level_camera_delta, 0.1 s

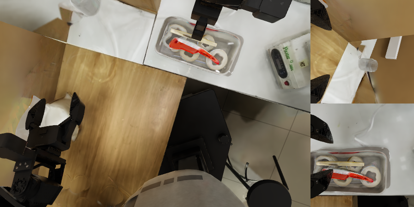R 63 564 165, 0 100 -1, -32 -1 -95, 57. L -333 502 -34, -16 60 78, 98 1 19, 92. Camera 700, -12 99 -11, 99 12 0

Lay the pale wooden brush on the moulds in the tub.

R509474525501501500535
